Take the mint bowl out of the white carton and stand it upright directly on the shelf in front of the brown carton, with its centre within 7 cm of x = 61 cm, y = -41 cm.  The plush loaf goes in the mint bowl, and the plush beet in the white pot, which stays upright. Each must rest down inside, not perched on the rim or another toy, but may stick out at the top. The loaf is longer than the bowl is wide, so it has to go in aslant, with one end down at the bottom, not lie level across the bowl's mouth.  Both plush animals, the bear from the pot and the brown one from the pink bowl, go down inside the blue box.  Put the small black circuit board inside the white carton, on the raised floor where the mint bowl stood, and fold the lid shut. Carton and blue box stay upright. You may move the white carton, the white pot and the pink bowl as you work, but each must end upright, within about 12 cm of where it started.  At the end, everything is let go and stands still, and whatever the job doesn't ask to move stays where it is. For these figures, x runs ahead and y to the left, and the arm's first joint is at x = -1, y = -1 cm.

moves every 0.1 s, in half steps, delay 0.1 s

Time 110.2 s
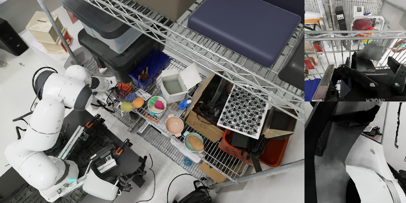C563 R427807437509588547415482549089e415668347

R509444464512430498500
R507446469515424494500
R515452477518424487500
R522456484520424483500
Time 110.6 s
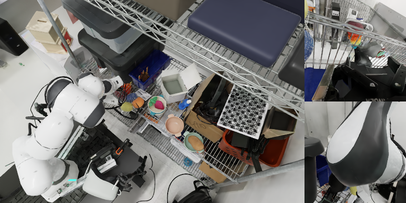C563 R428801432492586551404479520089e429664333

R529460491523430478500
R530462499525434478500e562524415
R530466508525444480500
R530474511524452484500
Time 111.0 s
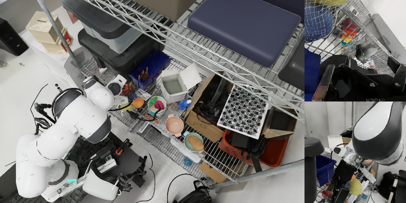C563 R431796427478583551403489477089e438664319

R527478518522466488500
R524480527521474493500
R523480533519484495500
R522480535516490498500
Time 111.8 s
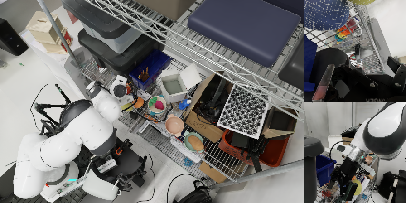C563 R431794424472581551411497455089e444667310

R525486532510502500500
R518494522508502501500
R508498511
R501502504
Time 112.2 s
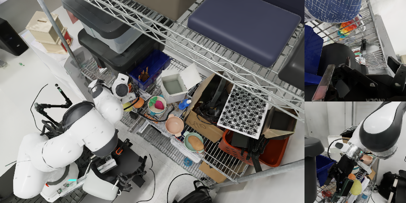C563 R435792428472579555411499455089e445669309

hold
hold
hold
hold
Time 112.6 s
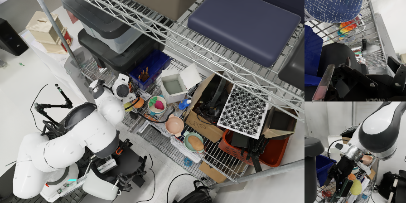C563 R435793428471578555411499455089e446670309

hold
hold
hold
hold
R499500496
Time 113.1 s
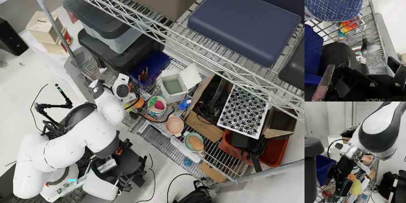C563 R435793429472578556410499455089e446670309

R499500496
R499500496
R499500496
R499500496
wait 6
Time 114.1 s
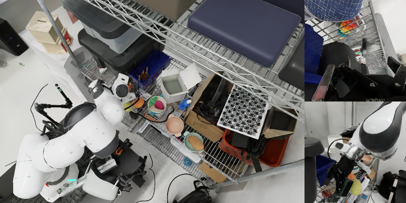C563 R435792428472578556411500455089e446670309

hold
hold
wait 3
R499514516503498495460
R497530533509496491460
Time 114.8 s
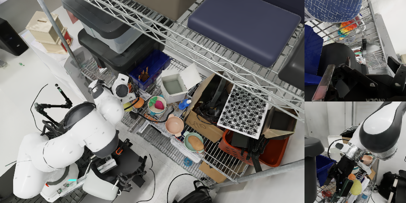C563 R435793428472579555410500456087e446670310

R492540538509494491463
R488544538509494493474
R487546536510494496484
R489548534508496499494
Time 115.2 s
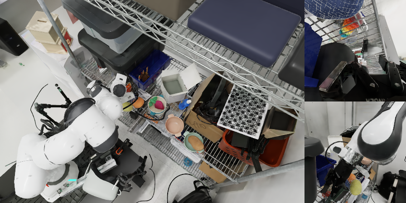C563 R433796431476579556411505455052e445671314

R491550536506496501500
R492550538506498501500
R494544537506498501500
R495540535506498501500
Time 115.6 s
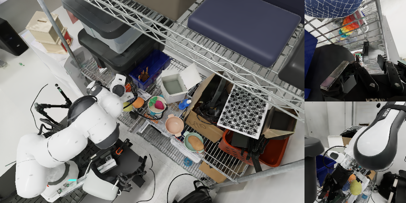C563 R431801434476579556411505454049e445675318

R498530527506498501500
R501524520506498501500
R500518514506496501500
R502516512
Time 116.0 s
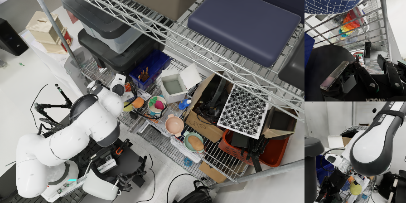C563 R431804436476579557411506455049e445678321

R500516510
R500516510
R499514508
R499510506
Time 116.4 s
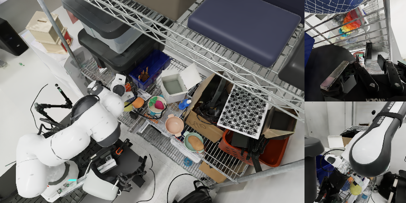C563 R431805437476578557412507454049e445680321

R501504504
hold
R498492502
R498492500
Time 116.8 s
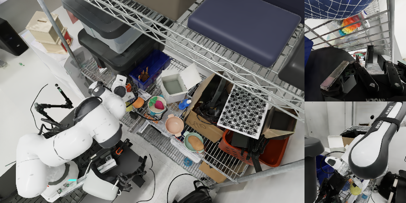C563 R431807438475577558412507453049e447683321

R496494499
R497496496
R497498496
R497500494
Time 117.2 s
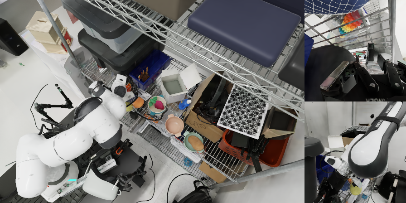C563 R431806438475577559412507453049e447683321

R497500494
R497500494
R497500494
R499498496
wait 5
R500498498498500498460
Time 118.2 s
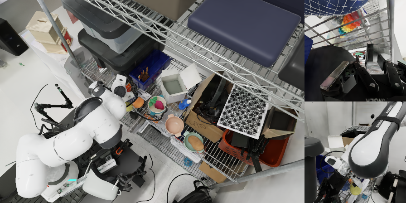C563 R431806438474577559412506453049e447683320

R500498498498500500460
R500498498498500500460
R500498498498502500465
R504484485498502500475
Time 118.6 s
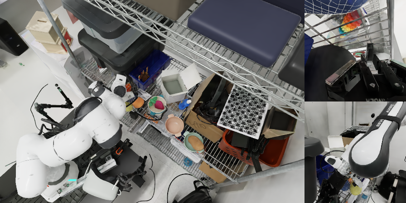C563 R431805438475577559412507453023e447682320

R508468472498502500479
R513448455498504500479
R517432443496504501479
R534410430488514502490
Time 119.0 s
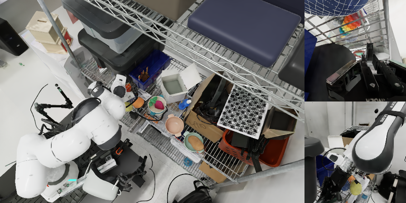C563 R432801435475577559412507453021e446678317

R546394420480524501490
R572382418474540502490
R590374415470554501490
R605382421472566500490
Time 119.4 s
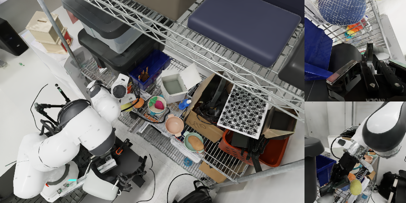C563 R441788426482580557406503466021e441663309

R612392428476572500490
R617402435482576501490
R622412440486580500490
R627420458492580499490
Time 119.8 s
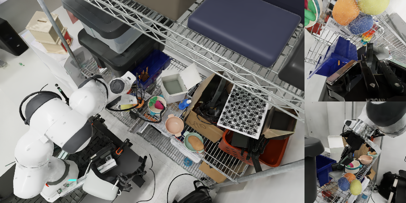C563 R459772415502586551400501502021e425644308

R629426472496582499490
R633438494500580500490
R629454510504576499490
R592476520504554501490
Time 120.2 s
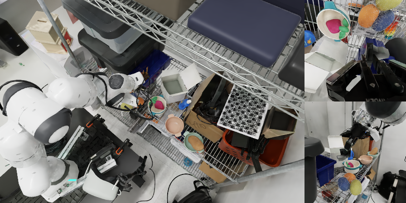C563 R480762408524587543410503544021e411637313

R602502533502554500490
R622522540502560498490
R650536552503568493490
R666546565502570490490
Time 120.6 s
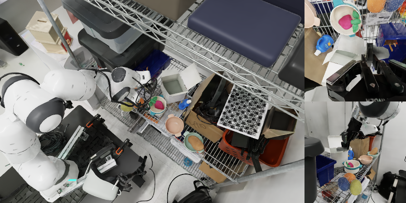C563 R493757408535586537426501567021e406638320

R661552572504564485490
R653552573503558483490
R628548567503546483490
R607544562501538484490
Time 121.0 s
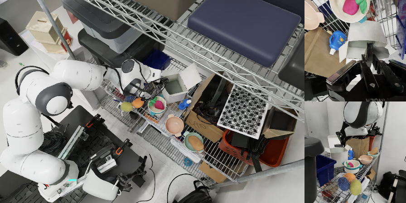C563 R517759413551583524459499591021e405651339

R577538553500524488490
R553532544498514490490
R530528536497506492490
R516524528495502495490
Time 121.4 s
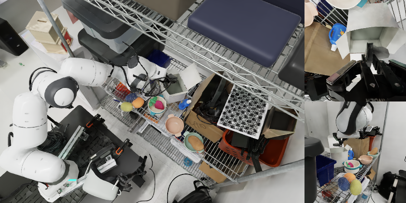C563 R528762417558579518473498596021e406662348

R506524525
R502524524
R499524522
R499524520
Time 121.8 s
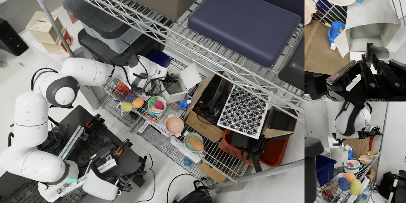C563 R529762418559579517475498597021e406664350

R501524518
R502518514
R503510508
R504502501
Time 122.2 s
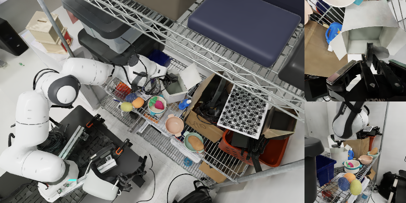C563 R529765421560579516474500596021e405667352

R502496498
R499494496
R497496496
R495498497
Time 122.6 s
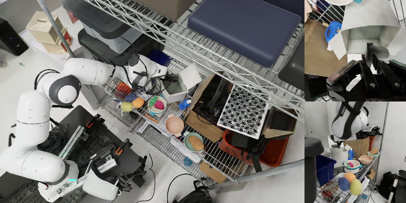C563 R530765421560578516474501596021e406668352

R495498497
R495498497
R495498497
R495498497
R495498497
R495498497
R495498497
R495500497
R496502499
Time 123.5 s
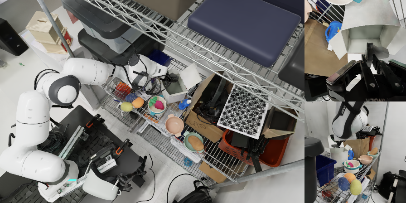C563 R530764421560578516474501597021e406668352

R496502499
R496502501
hold
hold
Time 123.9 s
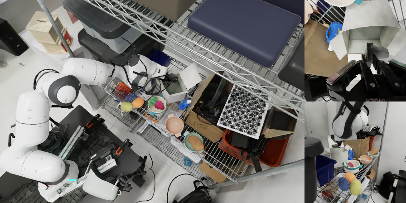C563 R529765420560579516474501596021e405667352

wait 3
R509520505
R514542510502498500490
R516564512
R522580511
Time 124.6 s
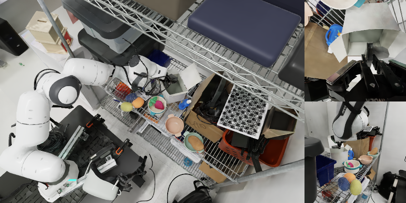C563 R529766420558580516473500596021e406667352

R526576514501496494490
R527570516501496492490
R525558518503498491490
R523550519503498491490
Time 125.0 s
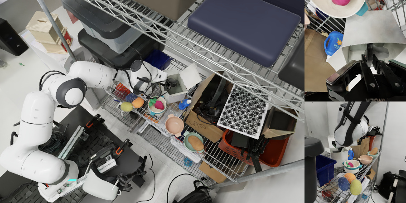C563 R529777419557581516472500596021e410672353

R517540516503498493490
R512536510503500493490
R513526508503500493490
R516518510503500493490
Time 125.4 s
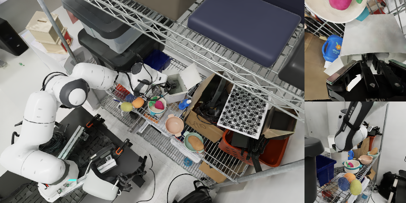C563 R528782419557581516472500596021e411676354

R516512510503500493490
R516510512503500493490
R516508512503500493490
R516508512503500493490
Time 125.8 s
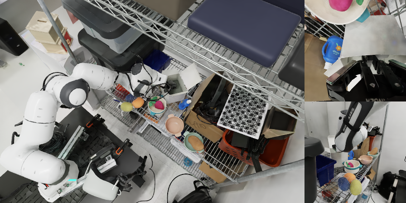C563 R528783419557581516472500596021e411676354

R514510510503500493490
R513508506
R509506503
R506500501
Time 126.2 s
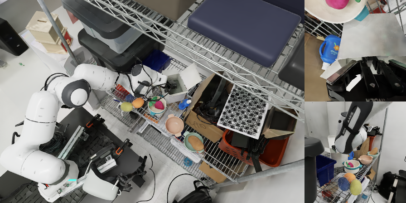C563 R530784420558579518471500596021e411678355

R504496499
R502494500
R500496498
R498496498
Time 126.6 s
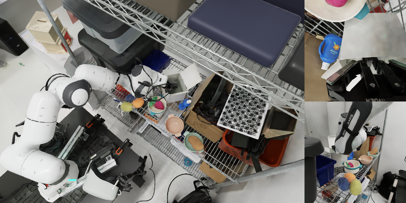C563 R531784421559579518472500596021e411680355

R496498499
R496500499
R496500499
R496500499
R496500499
R496500499
R496500499
R495500497
R497502496
R497502496
R497502494
R497502494498500500540
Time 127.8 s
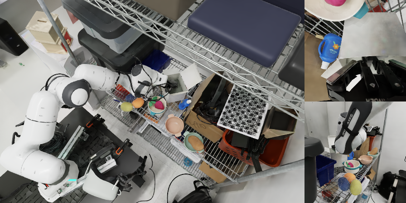C563 R530784421559578518472500596021e411679355

R497500496498500500540
R487476492500500500540
R476454488500500502540
R474434486507512507540
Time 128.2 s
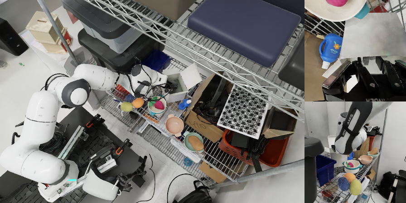C563 R530783420560578517472500596046e410679355

R473418484514524514538
R481424481524544525528
R487434480532558534519
R493448479534568535509
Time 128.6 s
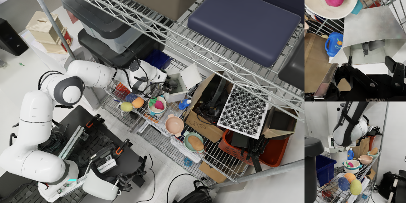C563 R529773419558580515487492599084e407672354

R499458482536572535500
R504464487535574533500
R509468493535576533500
R514470496537578531500
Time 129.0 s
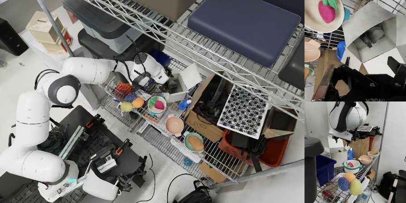C563 R529767414548587509527475593089e406667352

R518468499539580528500
R526472500542580526500
R535474501546578525500
R545480503552576524500
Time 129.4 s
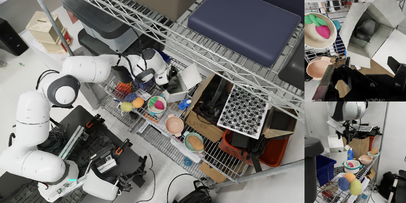C563 R531762412539592509566465567089e408667351

R553484504556574524500
R558486509564570522500
R561490515568568522500
R566488518572566523500
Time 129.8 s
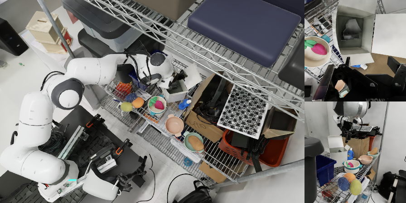C563 R537760410535592518587461531089e412667349

R570484519574566523500
R572478519575564527500
R574474519575562529500
R574472519574560533500
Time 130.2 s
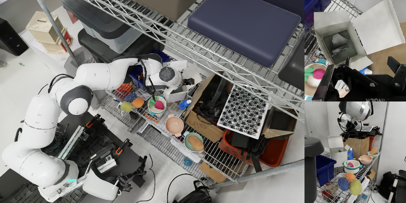C563 R546760410533586540594472481089e421668343

R575472517575560537500
R573476517571554538500
R572484517567548538500
R565504524554538532500
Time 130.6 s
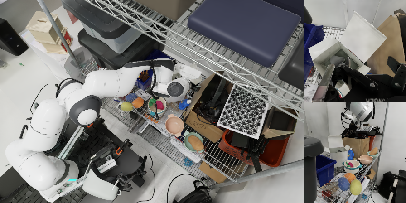C563 R555757410533574558586502449089e430670337

R558522533543528528500
R546530537529518516500
R538530539518510509500
R529518530513506504500
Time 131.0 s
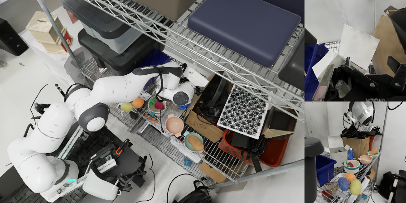C563 R560760413532568566576523440089e435676334

R525506520510504500500
R524496512510502498500
R525492506508502499500
R523492503508502499500
